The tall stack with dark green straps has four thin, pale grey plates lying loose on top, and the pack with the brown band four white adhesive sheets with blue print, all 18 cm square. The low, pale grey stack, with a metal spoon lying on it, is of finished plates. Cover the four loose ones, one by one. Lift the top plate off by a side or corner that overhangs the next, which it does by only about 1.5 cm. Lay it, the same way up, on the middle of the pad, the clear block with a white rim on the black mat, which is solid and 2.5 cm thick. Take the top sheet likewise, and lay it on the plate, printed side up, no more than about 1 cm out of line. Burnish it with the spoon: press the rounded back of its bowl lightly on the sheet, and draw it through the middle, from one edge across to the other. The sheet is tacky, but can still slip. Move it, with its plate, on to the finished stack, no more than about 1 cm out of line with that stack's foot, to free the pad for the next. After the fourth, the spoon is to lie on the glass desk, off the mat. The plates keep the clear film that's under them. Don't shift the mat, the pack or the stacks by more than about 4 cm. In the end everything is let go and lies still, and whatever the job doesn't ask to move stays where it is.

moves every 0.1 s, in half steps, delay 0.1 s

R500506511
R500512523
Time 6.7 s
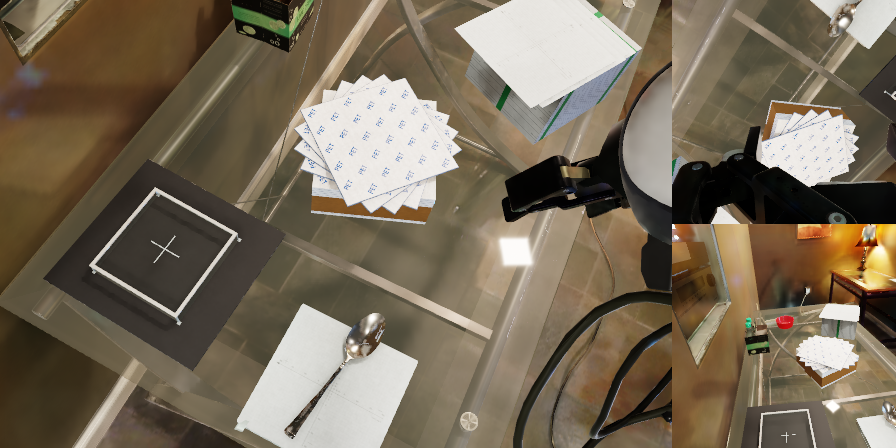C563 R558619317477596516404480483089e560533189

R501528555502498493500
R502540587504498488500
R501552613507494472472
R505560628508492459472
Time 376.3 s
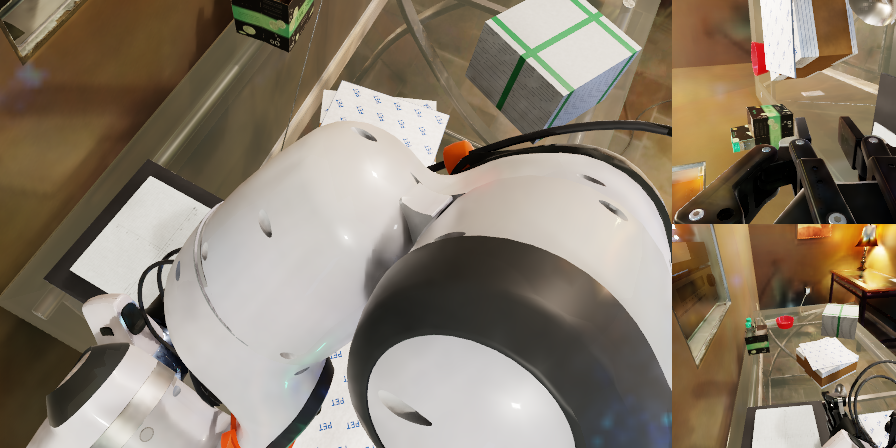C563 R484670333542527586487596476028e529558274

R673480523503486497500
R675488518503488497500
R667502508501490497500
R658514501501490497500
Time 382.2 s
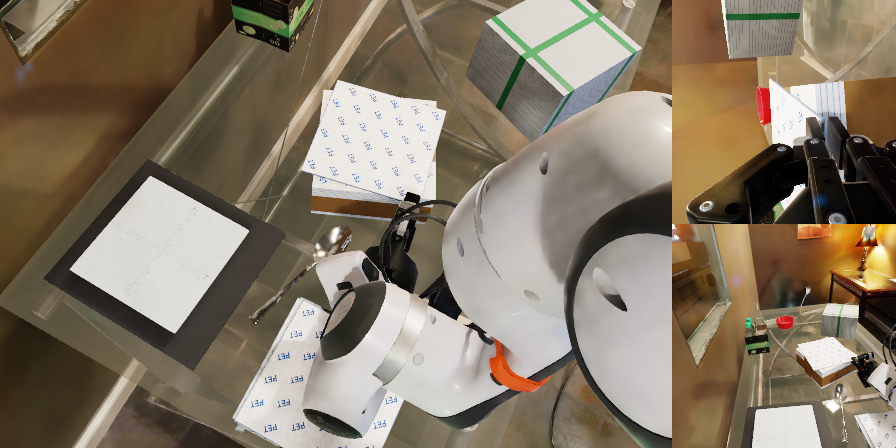C563 R540679353535525591491597477010e554550271

R500492496500500500490
R500494494
R500480496
R500466496
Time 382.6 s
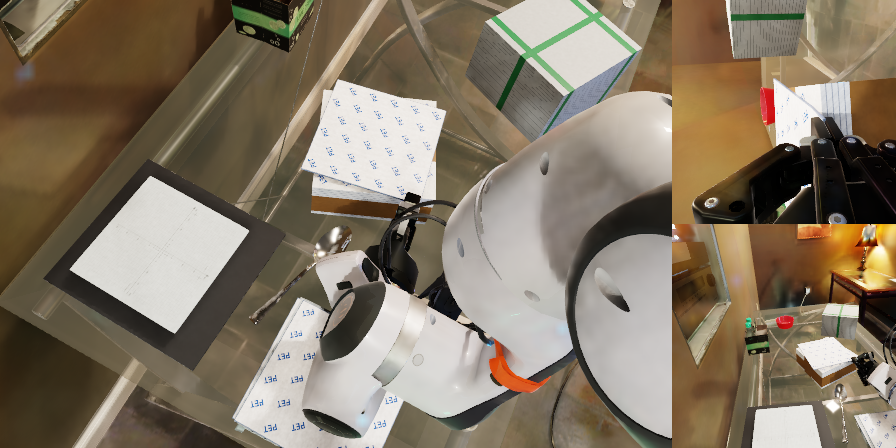C563 R540678354535523591492597478003e554550271

R503454497
R506446498
R508442499
R508440499
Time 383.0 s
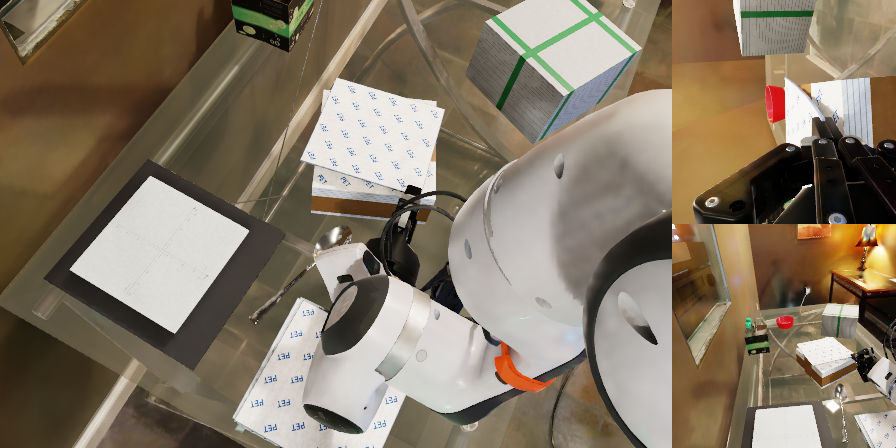C563 R540673355534523591492597478003e554547268

R509440501
R509440501
R508440497
R506440493
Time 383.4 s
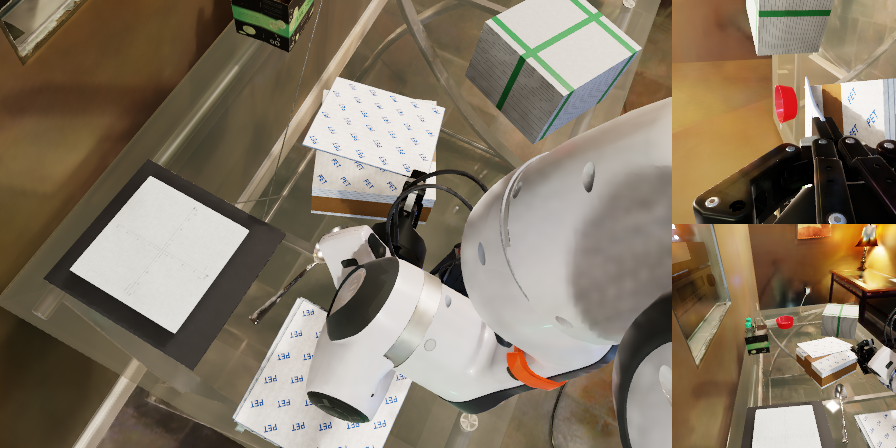C563 R540666357534523591492597478003e553542261

R505440490
R502442489
R502456489
R502470489
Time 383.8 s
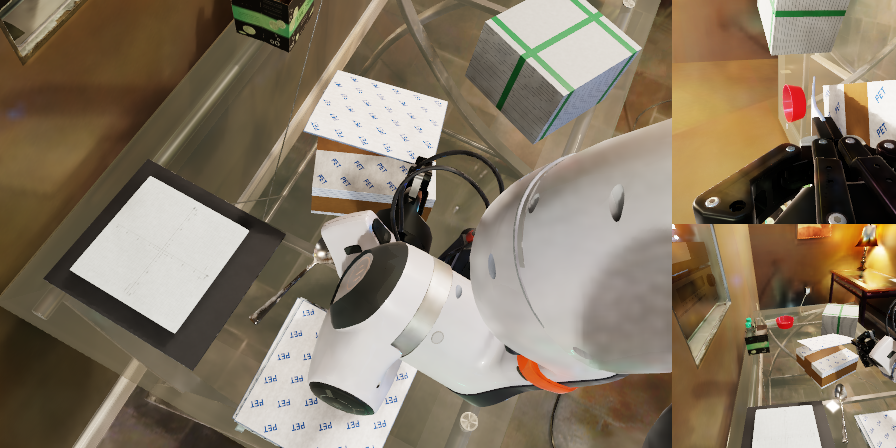C563 R541658357534523591492597478003e551537253

R504482488
R504490488
R501492491
R500494496
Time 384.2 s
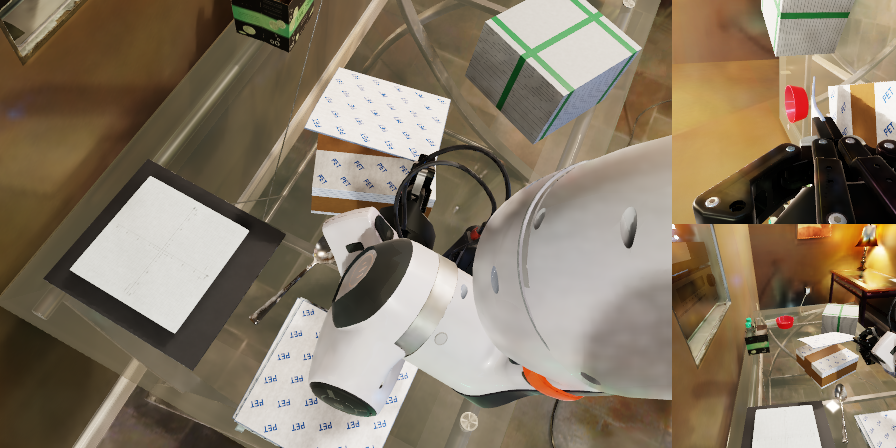C563 R541657356534524591492597477003e550536250

R499496498
hold
hold
hold
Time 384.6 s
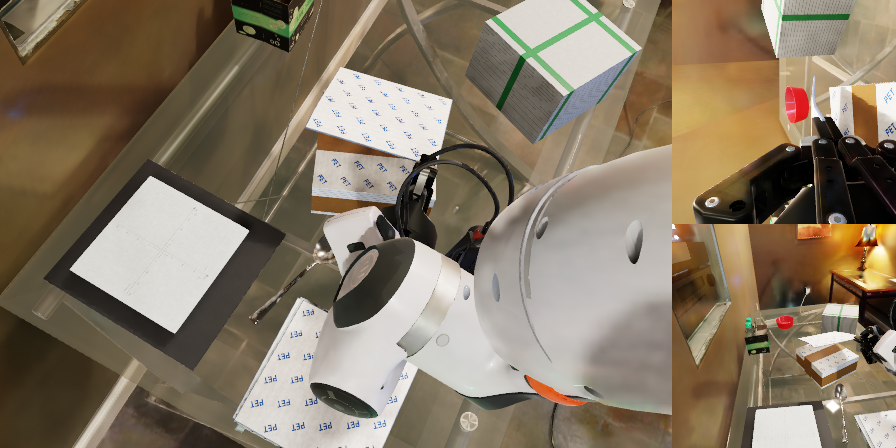C563 R541656355534525591492597477003e550535248

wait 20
R494492500
R488484496
R459478481
R432472467
R396470451501502497497
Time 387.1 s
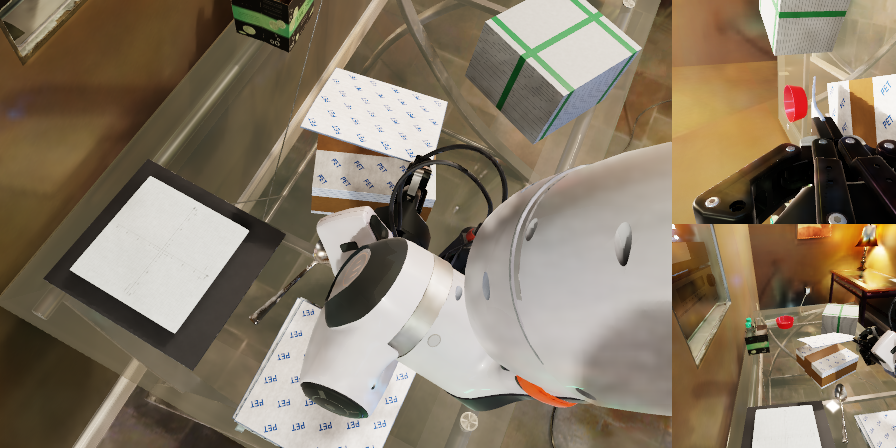C563 R538656354535526590489597477003e548535248

R377466439502504495497
R364470433504508492497
R361474430502508493497
R364486433499510492497
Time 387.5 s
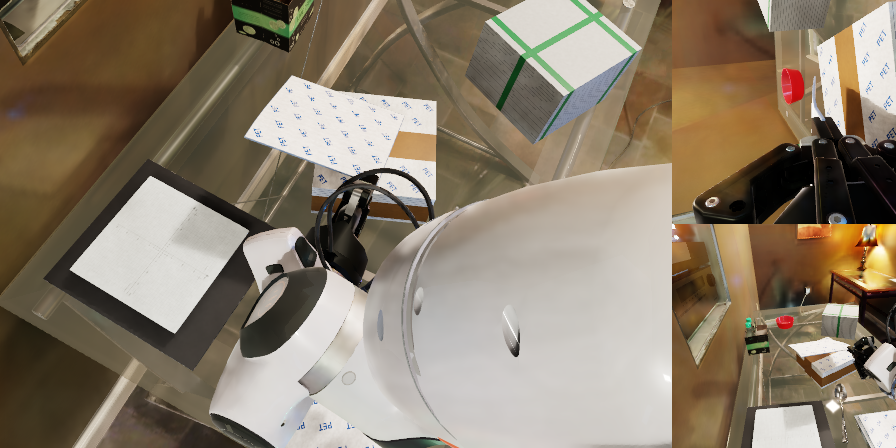C563 R516652344538525589487597478003e541535246

R366498437497514492497
R366512439497516492497
R364522439495516493497
R366540437493516494497
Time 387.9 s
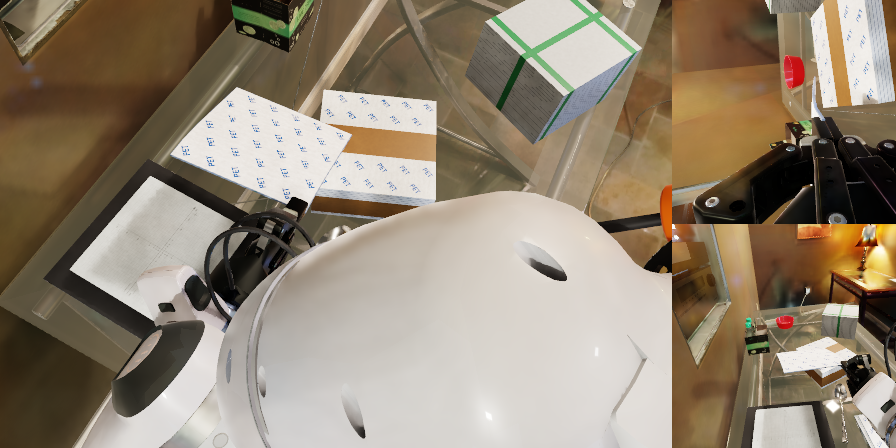C563 R497650333542523588486597481003e534538250

R367550436492518495497
R374564436493518494497
R378574436493516494497
R395584441494516496497
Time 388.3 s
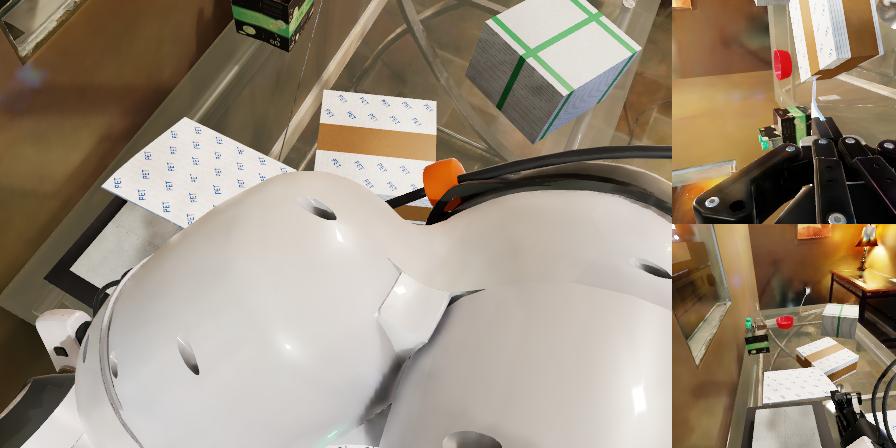C563 R476656322547524585486597480003e522549261

R410588448496514495497
R432586461499512496497
R448582470501512497497
R470570481501510497497
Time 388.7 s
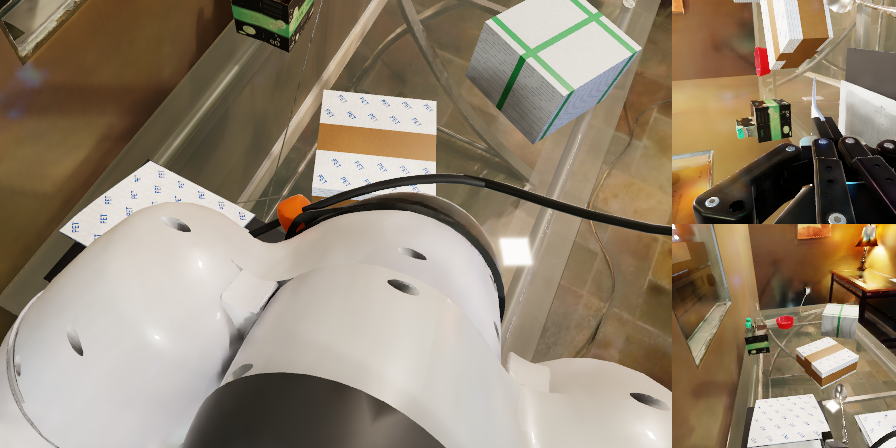C563 R462668313550526583486597478003e508564267

R481558490502508499497
R491540499504506499497
R493524505
R495508508
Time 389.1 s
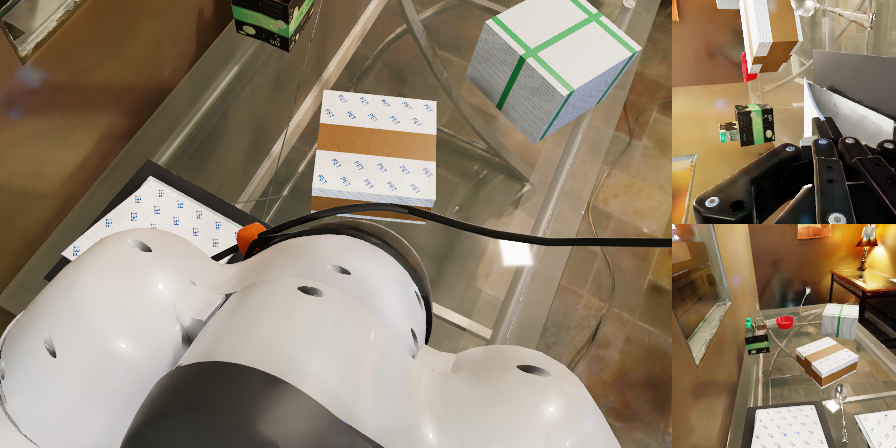C563 R459679309553527581486596477003e502573269

R495496508
R495490508
R495488510
R495488510
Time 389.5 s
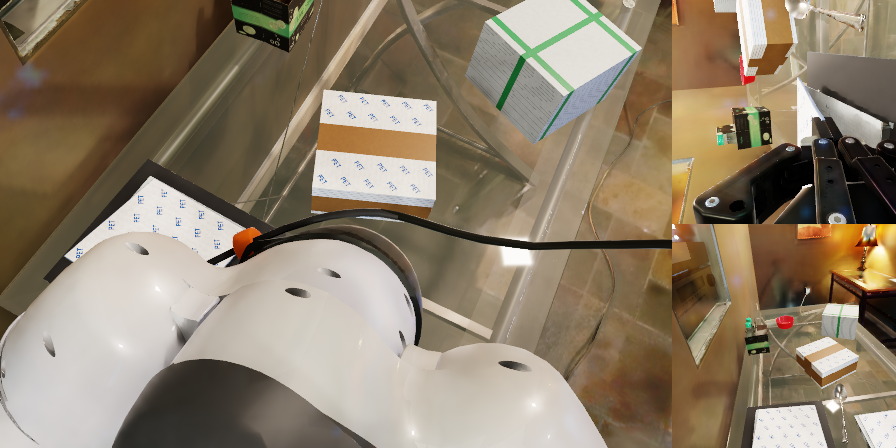C563 R459680309553527580486596477003e501575269

R497488510
R496492508
R496494506
R497498503
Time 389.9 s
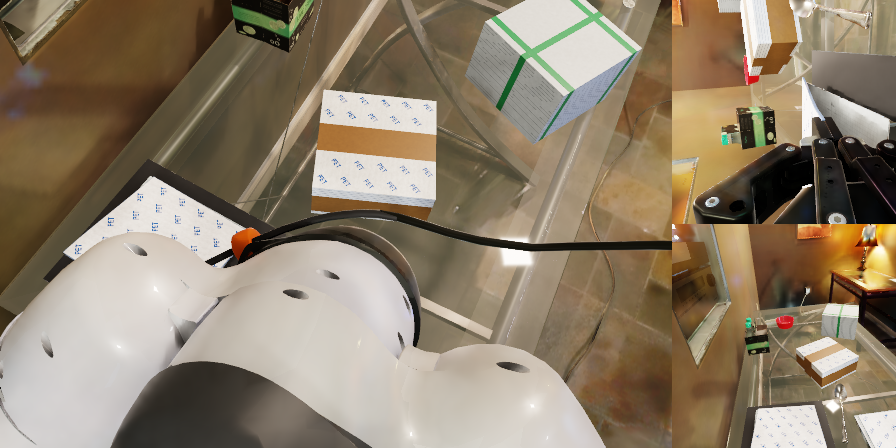C563 R458679310554525581486597479003e501575269

hold
hold
hold
hold
R500500500498500501525
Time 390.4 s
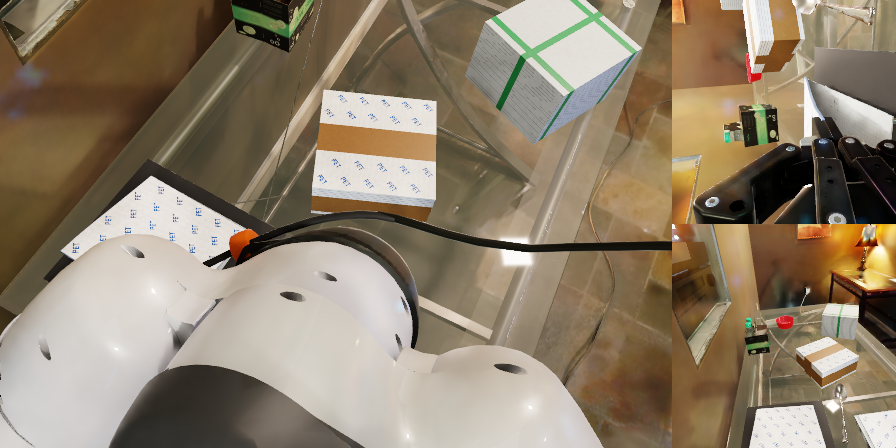C563 R458679310553524581487597480003e501575269

R500500500498500501525
R500500500498500501524
R500500500498500501515
R500500500498500501506
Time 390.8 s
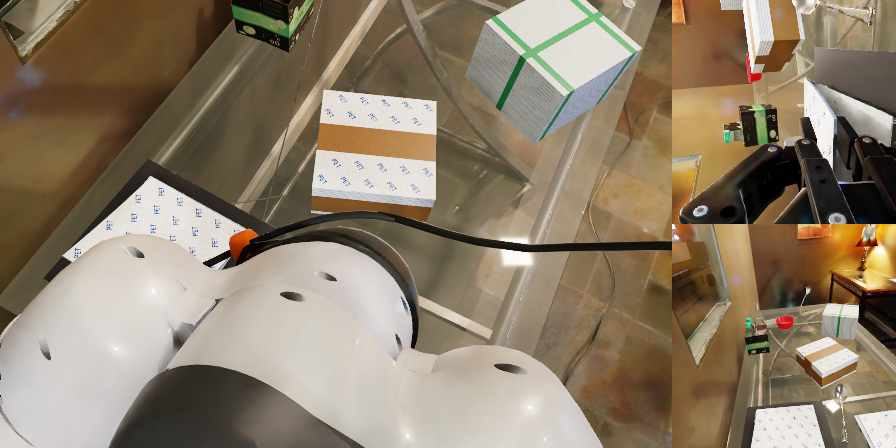C563 R458679310553524581487597480028e501575269

hold
hold
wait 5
R502504499491500505500
R502508499485500510500
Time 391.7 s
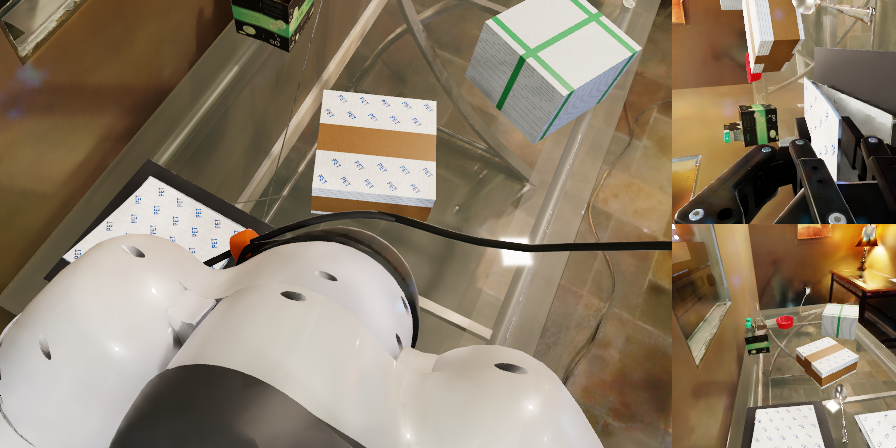C563 R458679310553525581486597479028e501575269

R503512501474500516500
R508514499466498519500
R513510500463498520500
R516506496461498521500
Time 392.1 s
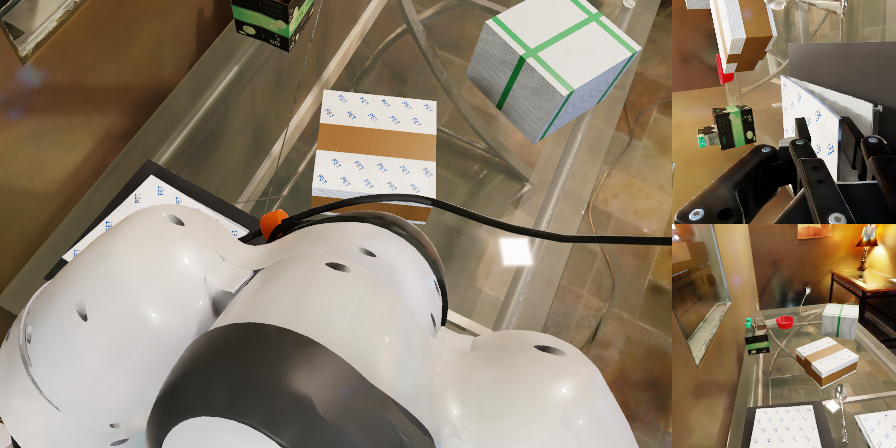C563 R456682311550539577477592468028e506573272

R517504494464498518500
R518502491470496516500
R517500487479496508500
R516496486488496502500
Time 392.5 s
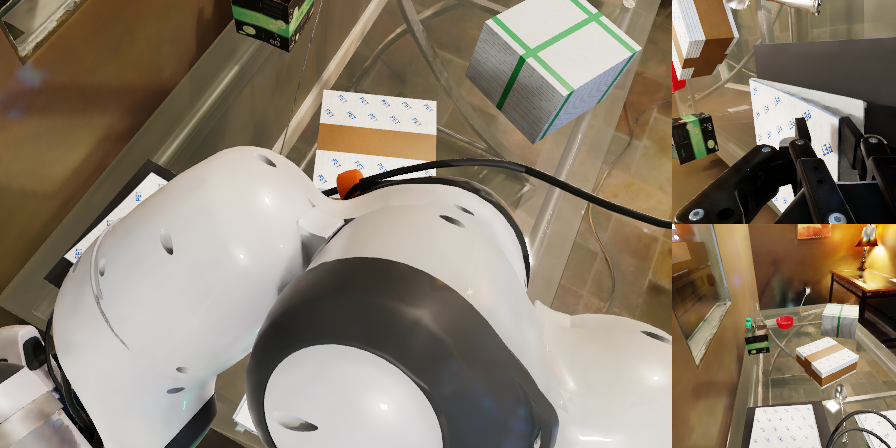C563 R456684312544559568466581452028e516568276

R513496484493498498540
R510494486497498497540
R508494488497498497540
R509492490499498496533
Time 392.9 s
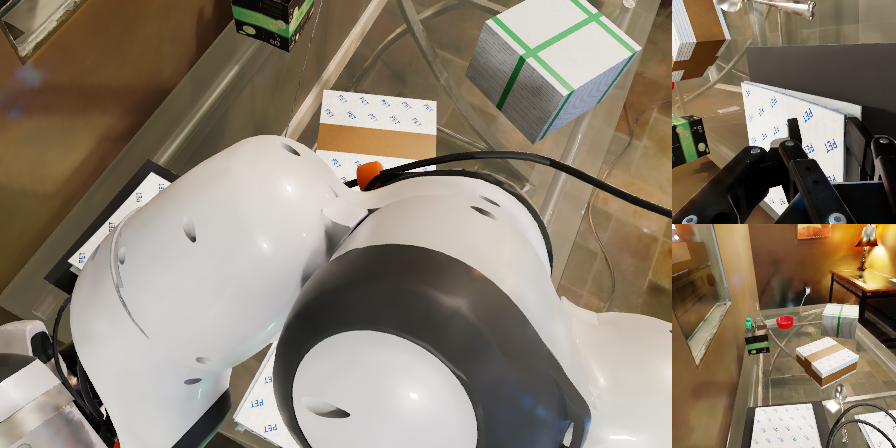C563 R457685311544560567465580451043e519567276

R509492495499498496524
R506492498499498498515
R503496501499498498506
hold
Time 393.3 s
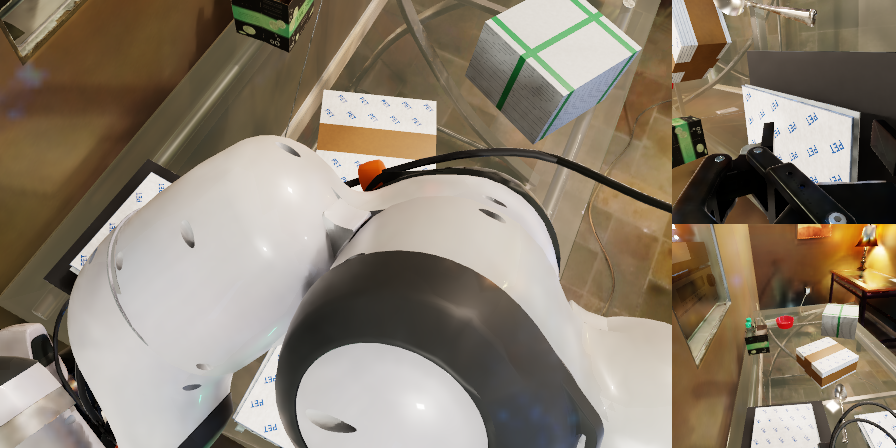C563 R458683310544561567467580449072e519565275

hold
R501504502
R501504502
hold
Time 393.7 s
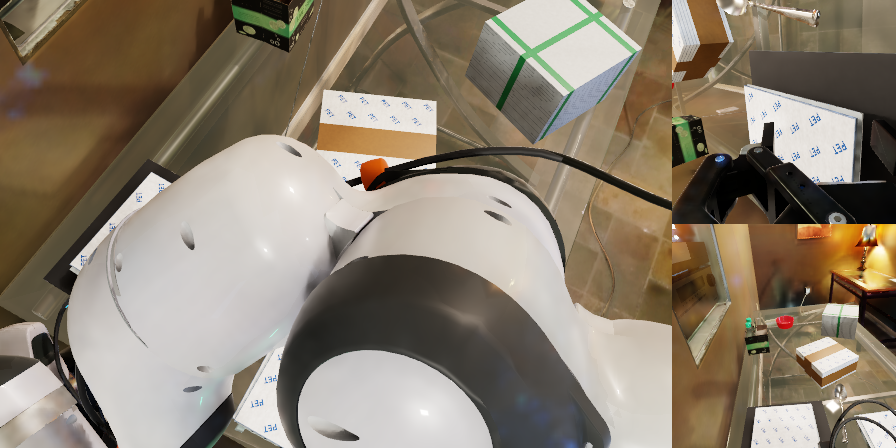C563 R458683310544560567467580449072e519564275

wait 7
R501488497
R502476495
R516466486
R528458477
R547466476501504502500
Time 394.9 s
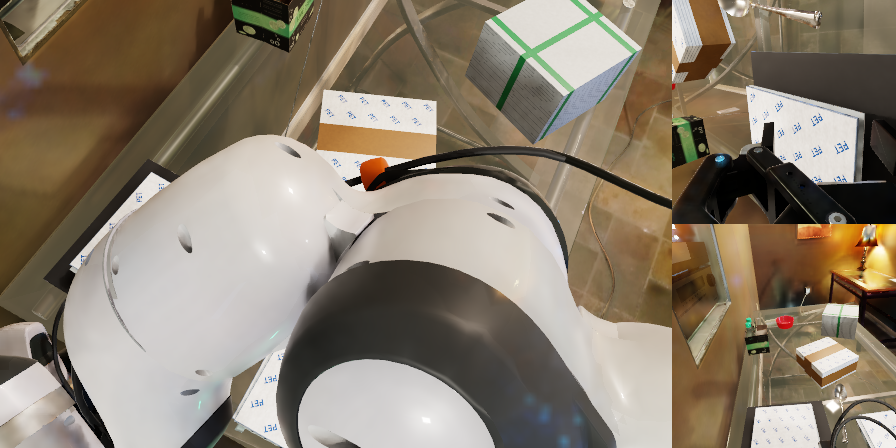C563 R458682309544560567467580449072e519563274

R564478483500508506500
R575492502499522515488
R583502516499536526488
R579506528498550535476
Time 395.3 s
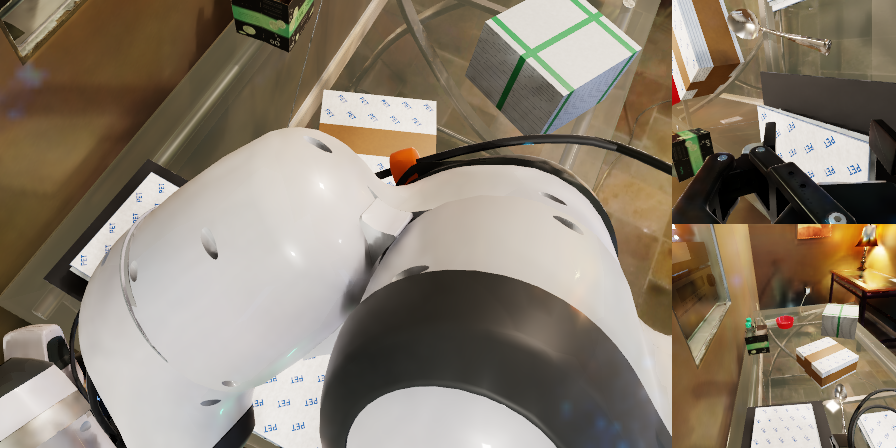C563 R466679308546562564463579451065e524558272

R571506531498558541486
R560502529497562544477
R552500525498564546486
R544500522500564545483
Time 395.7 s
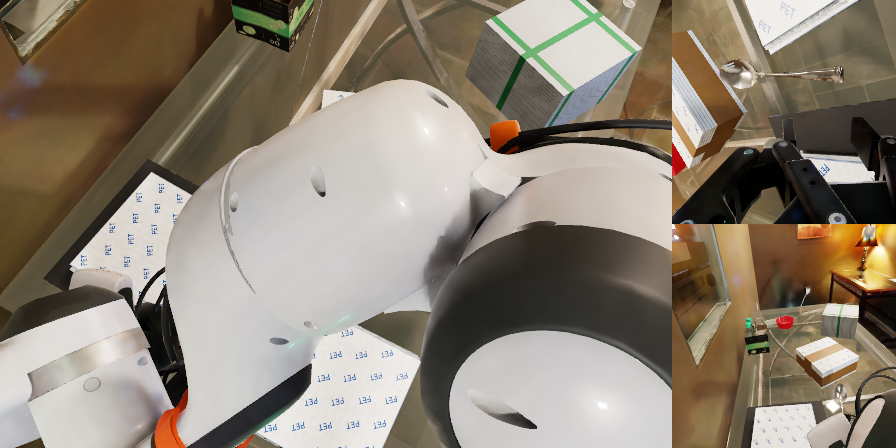C563 R476681314550572549437569463043e534556274

R540498521500566545490
R537498518499566543492
R533498520499566543500
R533496520499568543500
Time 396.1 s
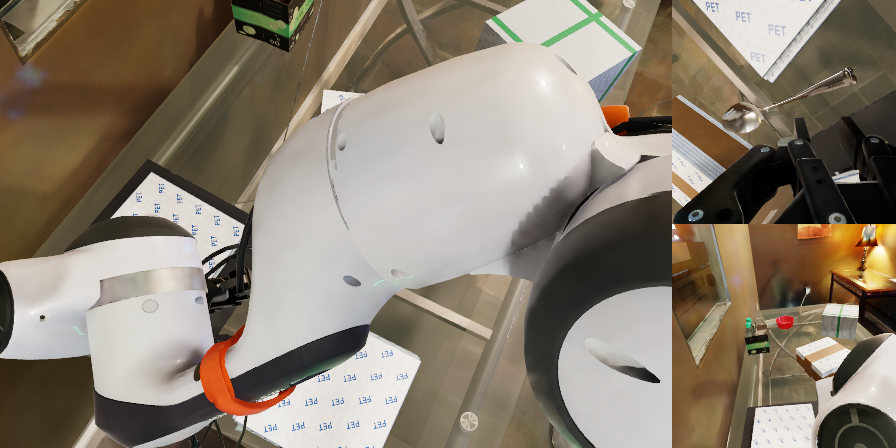C563 R483682318546583531416552486028e545554275

R532496522497568544500
R534494522497568544500
R534494522497568544500
R535496519498568541500
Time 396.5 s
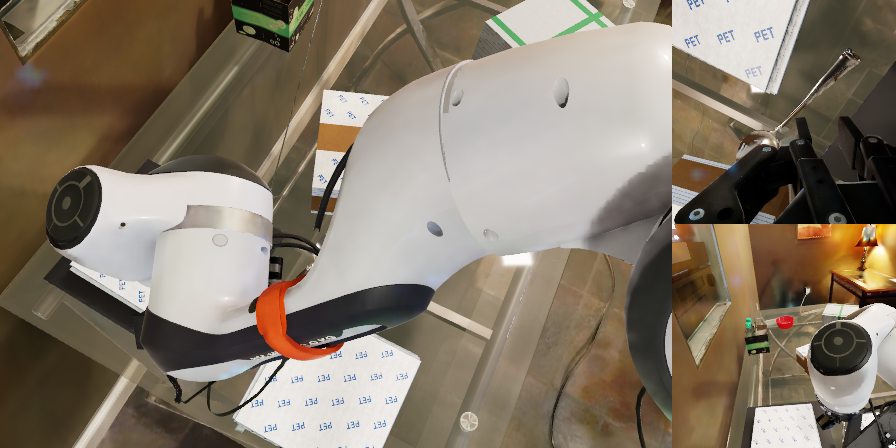C563 R488683323535592516407533515027e556553274

R536498517498568541500
R538500516496566540500
R538500516495564538500
R536504517496558536500e574506481
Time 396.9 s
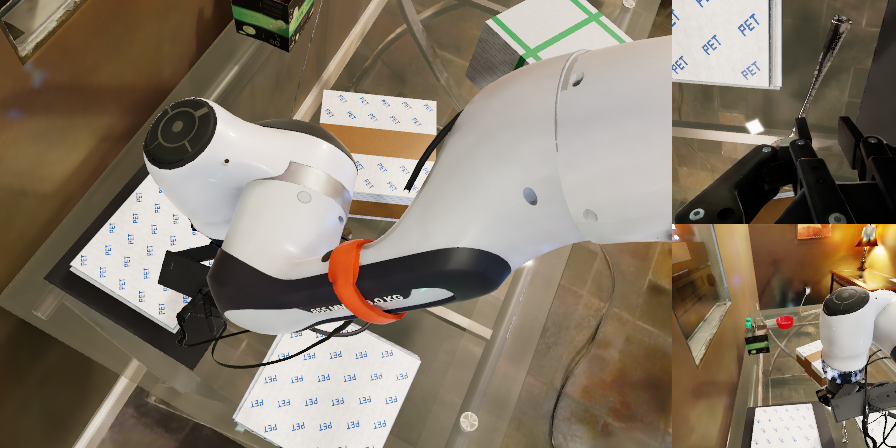C563 R495683329517599505413512548027e568553272

R529508515495552534500
R523516511495540527500
R518526508495532521500
R507528502495522515500
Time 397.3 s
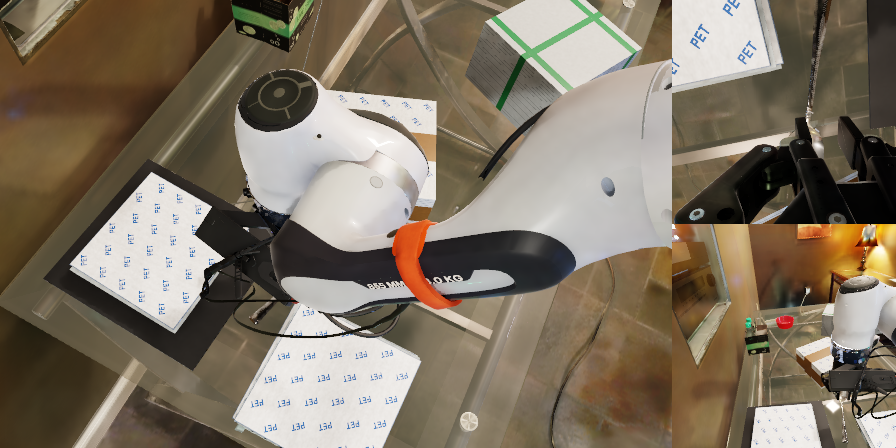C563 R501684332505600502423503563027e575554270

R499528496495516510500
R492520495496510508500
R490512495500508504500
R489506498500506504500
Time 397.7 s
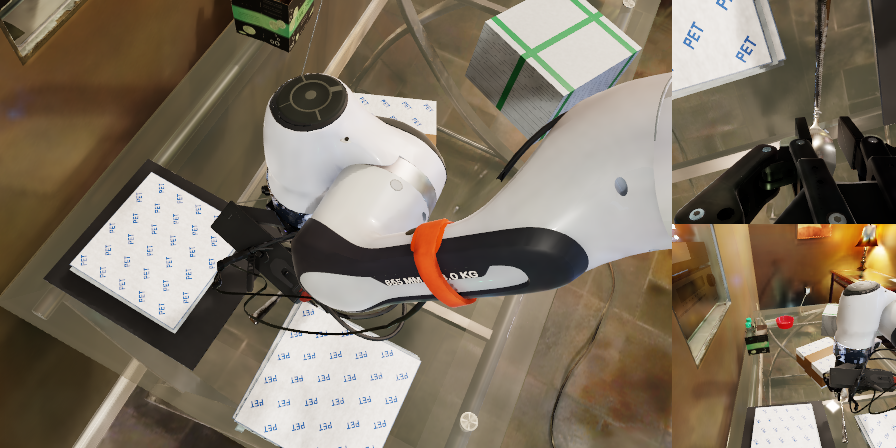C563 R503688333501600500426501568027e578556271

R490504497501506502500
R491504499
R491504499
R491504499
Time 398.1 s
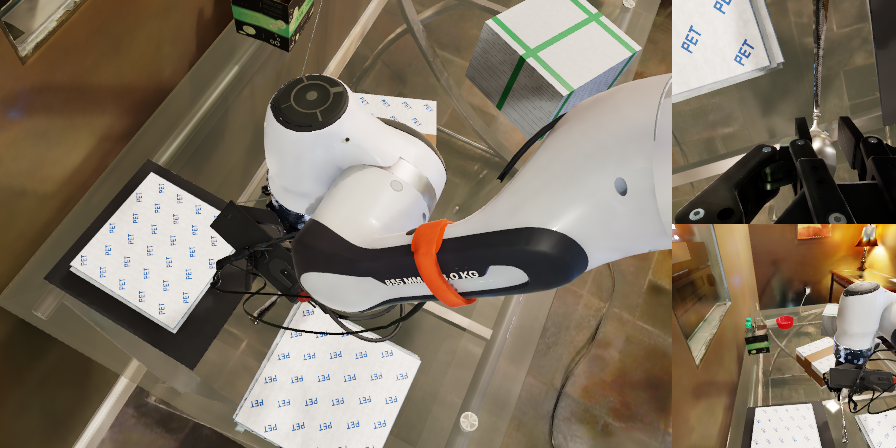C563 R502688333501600500427501569027e578556271

R493502498
R496500500
hold
R499496503
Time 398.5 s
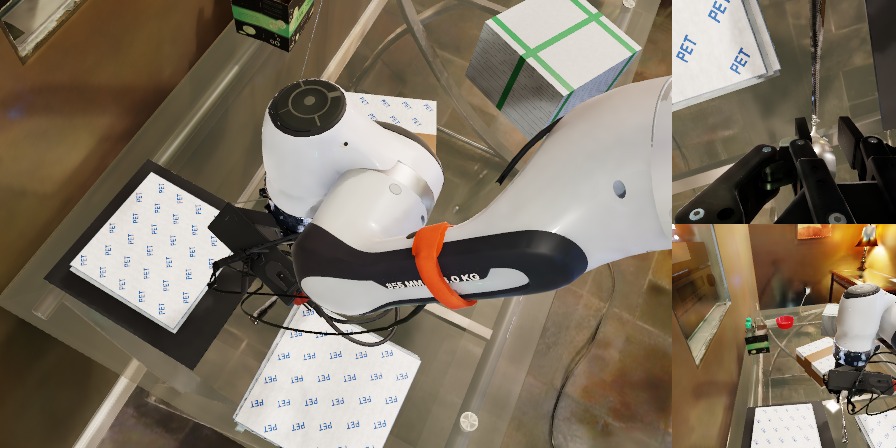C563 R501689332500600500428500570027e579557272

R501496504
R503496503
R505498502
R506498500
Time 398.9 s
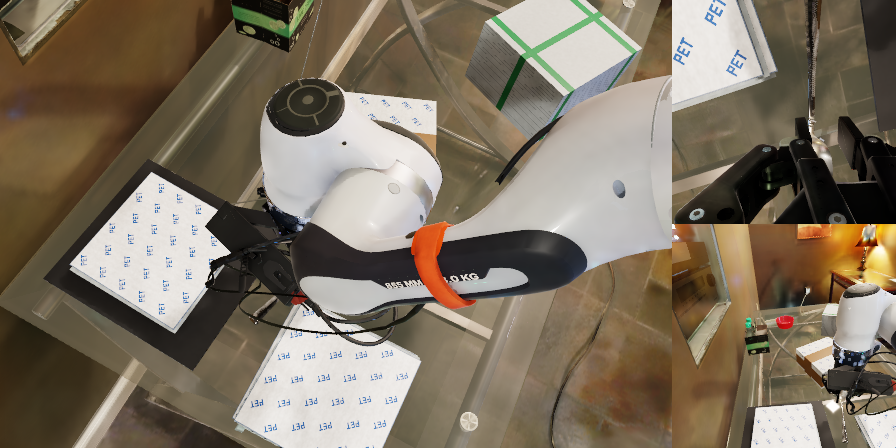C563 R501689332500600500428500570027e579557272

R506500500
R504500499
R503500497
hold
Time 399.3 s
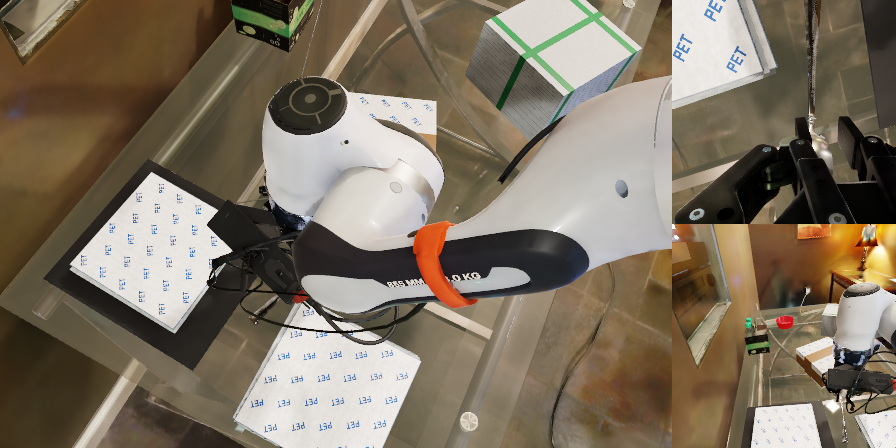C563 R501688333500600501429500570027e579557272

hold
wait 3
R502516499
R504530499498502501500
R504536499
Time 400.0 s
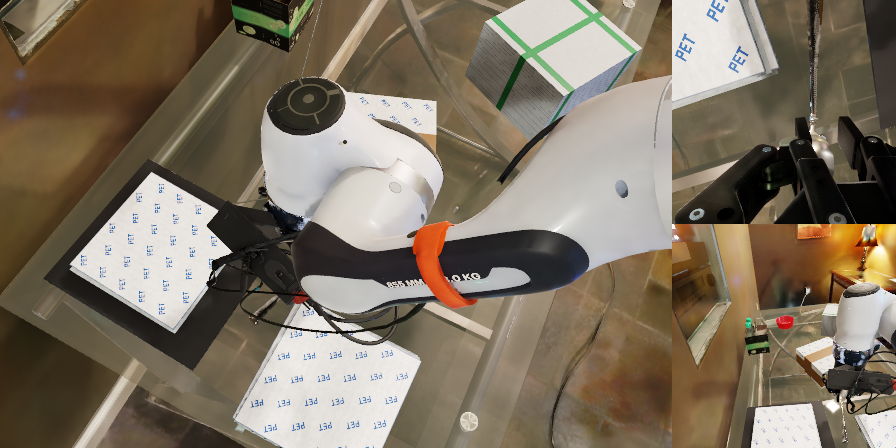C563 R502689332500600500428500569027e580558272

R502540499501504502500
R496536501
R492532503
R489528504501504502500
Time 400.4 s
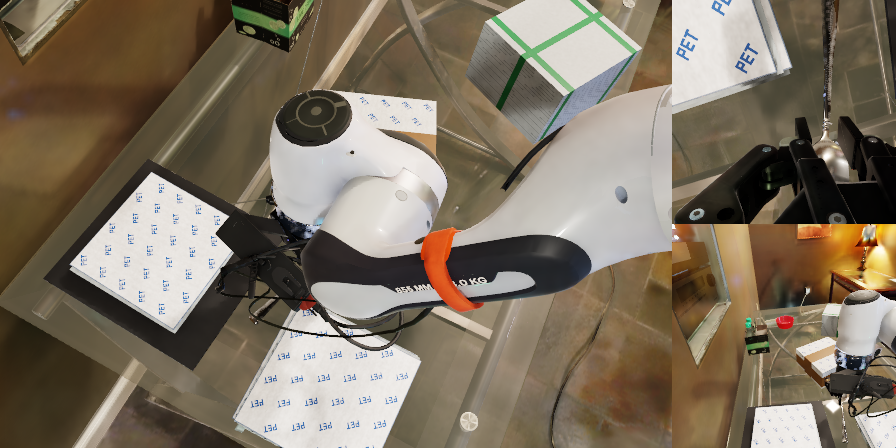C563 R503694331501600499429501570027e581560274

R488526507
R489526510
R488522513
R488520513
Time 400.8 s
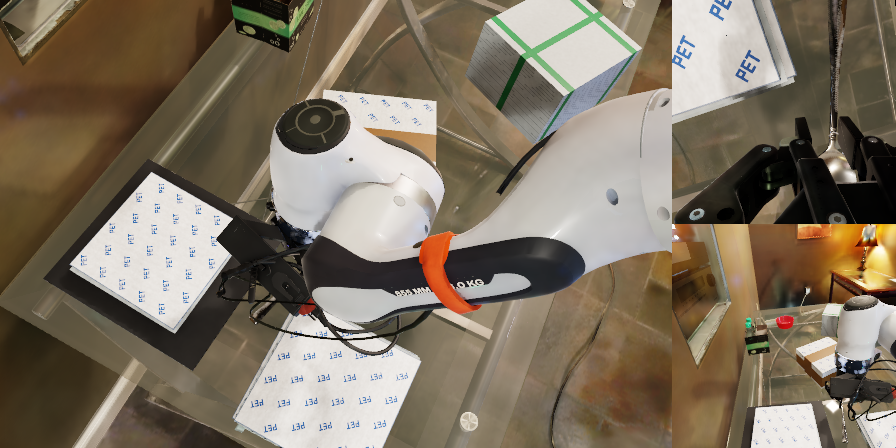C563 R503696331501600498429502570027e581562275

R488514513
R489510510
R489508510
R491508510
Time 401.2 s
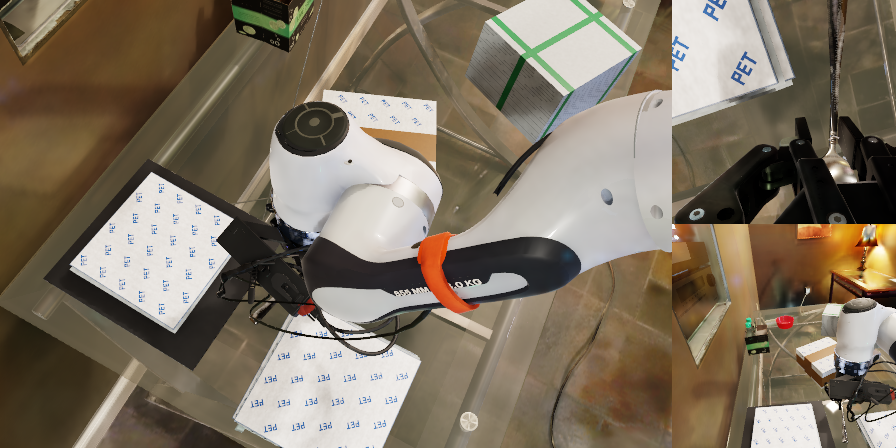C563 R503698331500600498429502571027e580563276

R493506509
R496502506
R500500504
hold
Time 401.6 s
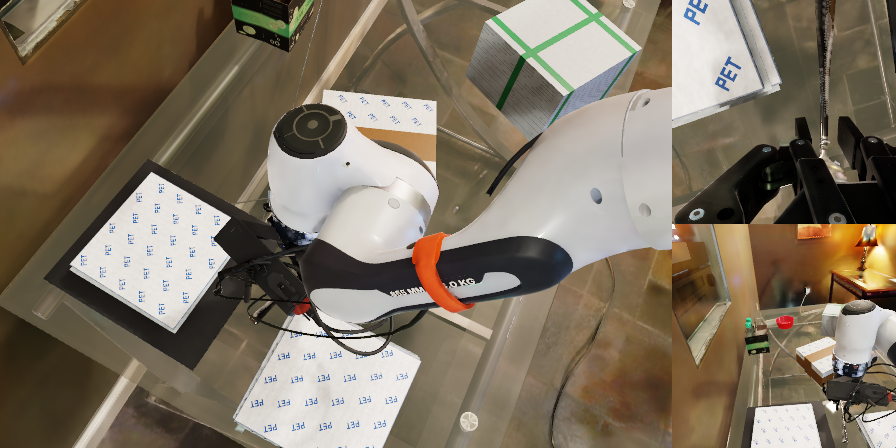C563 R502699332499600499430500571027e579563277

R504498500
R506498500
R506498500
R506498500502500499472
R506498500502500499472
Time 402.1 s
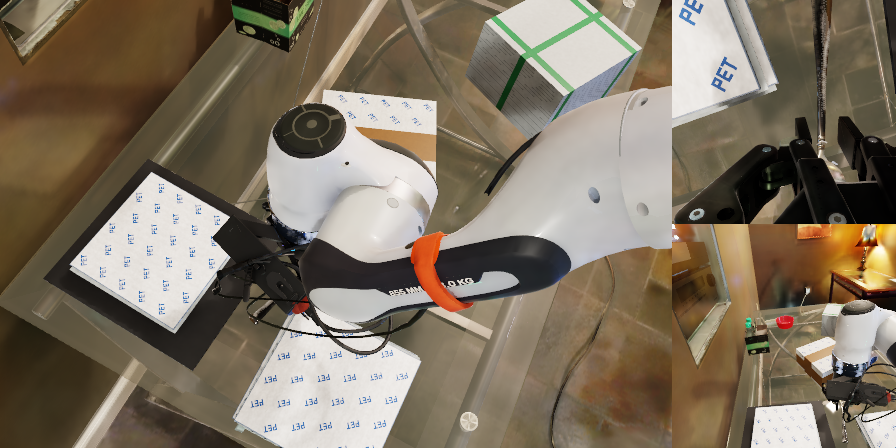C563 R501699332499600499430500571025e579563277

R506498498502500499475
R502500495500500500484
R500500494500500500491
R500500494500500500492
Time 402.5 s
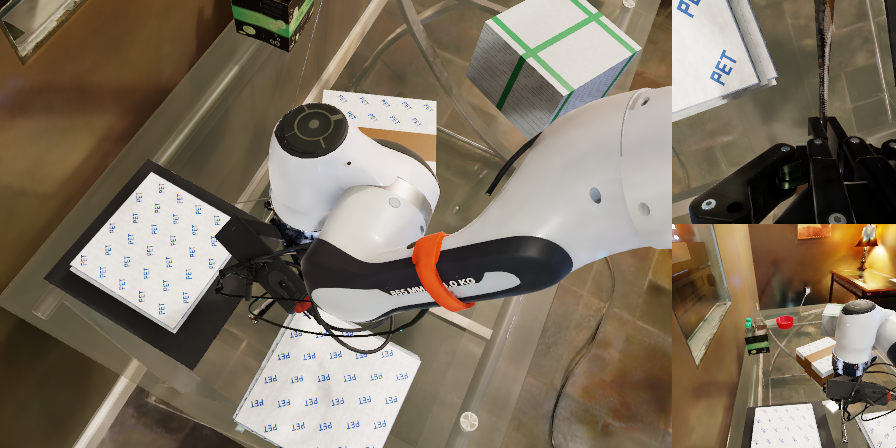C563 R502698333500600500430500571008e579563277

R500500494500500500492
R500500496
R500500496
hold
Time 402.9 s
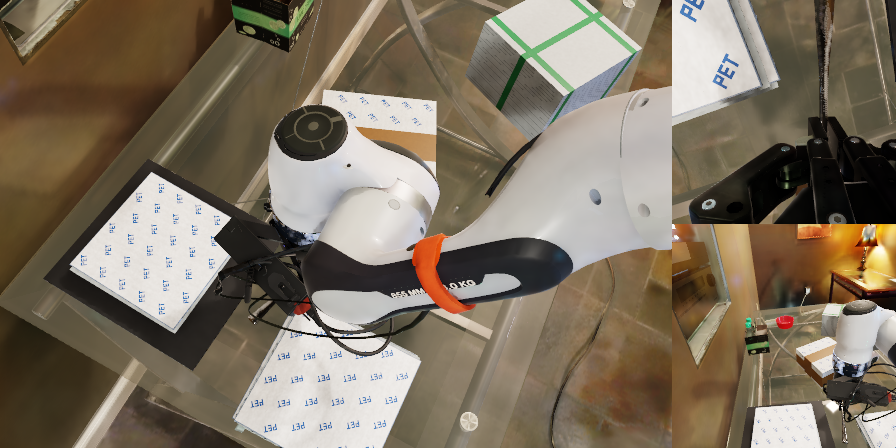C563 R502698332499600500430499571008e579562277

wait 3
R500488500
R497476499
R475448495496498501492
R453420490491496505492
R423402482483488511492
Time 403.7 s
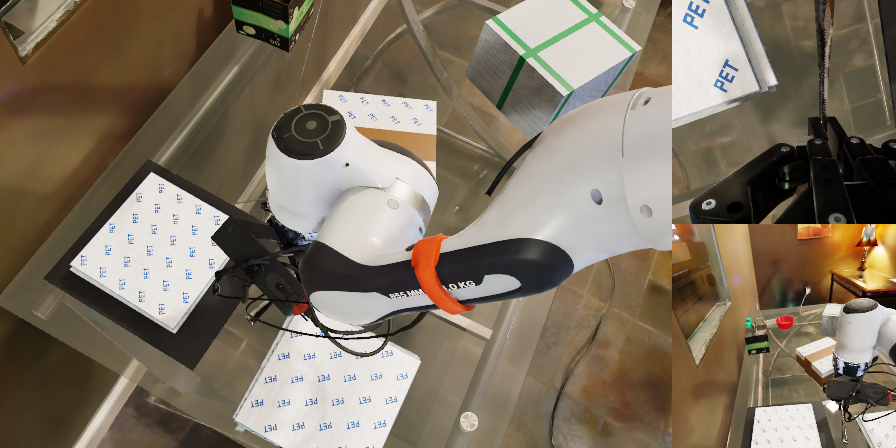C563 R498695332498600500430499572008e578561276

R404398478476480515492
R391404487469474520492
R382414497464472524492
R370430518460472530492
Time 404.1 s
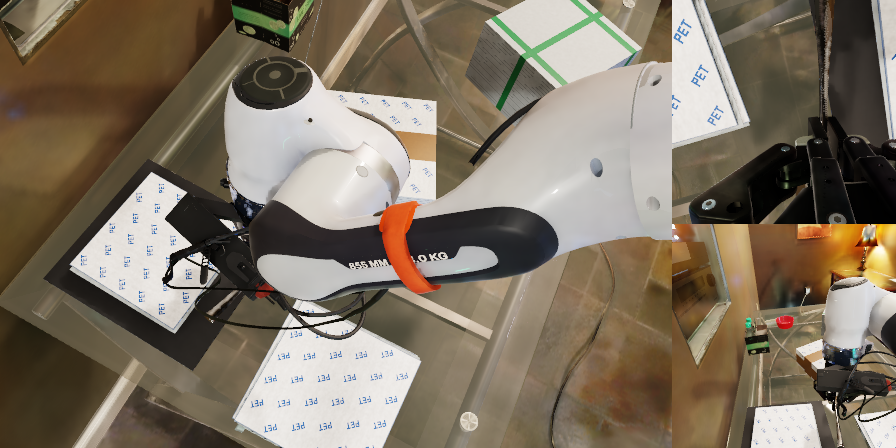C563 R486682328493599492425501566008e577560275

R360446531457472533492
R360470541457474533492
R362488547456476531492
R377514543461480527492
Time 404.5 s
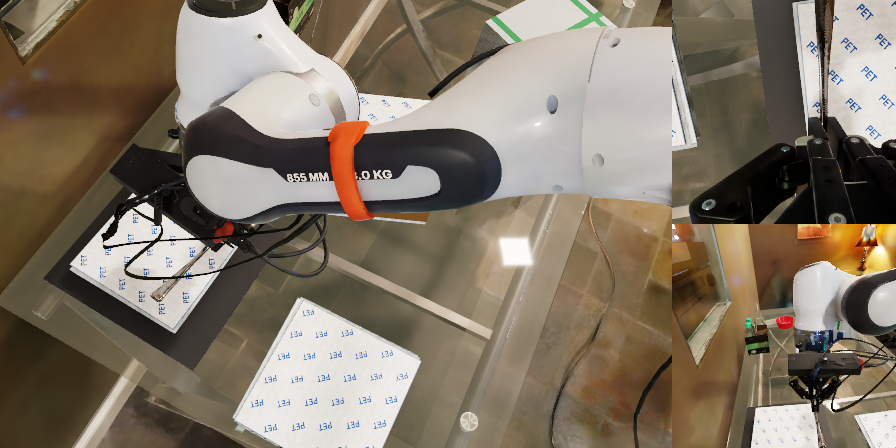C563 R466673333484595475417501556008e570570284

R391532540466482523492
R421548527474488516492
R443554519479492512492
R468544512483494511492
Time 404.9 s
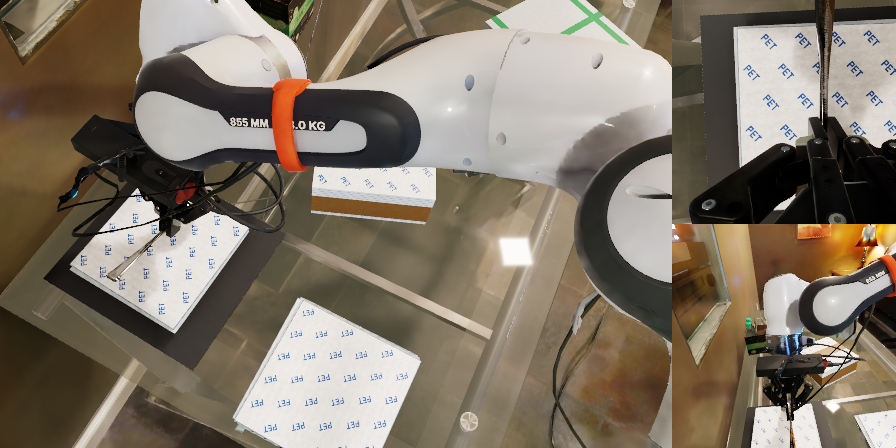C563 R454678338480592467415500552008e561582292

R486534507486494507492
R496518506488494507492
R500508504489494506492
R501504502491494503492
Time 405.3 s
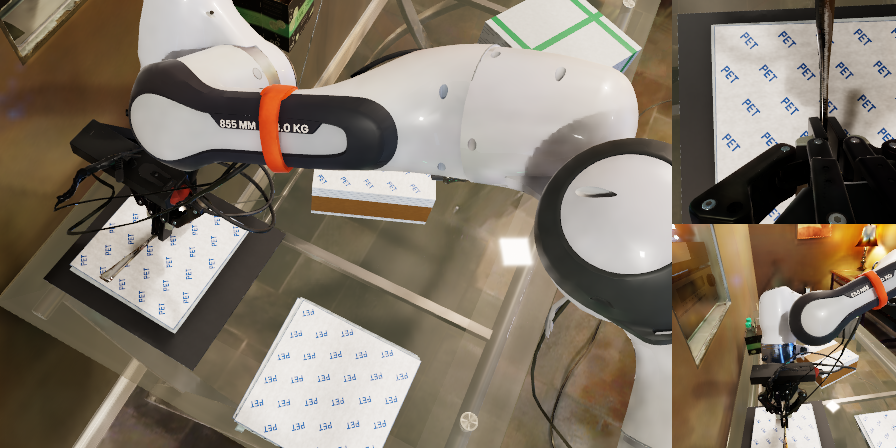C563 R451682339478591464414499552008e558587294

R500502500491494503492
R499502498491494503492
R500504496491494503492
R497502497491496503492
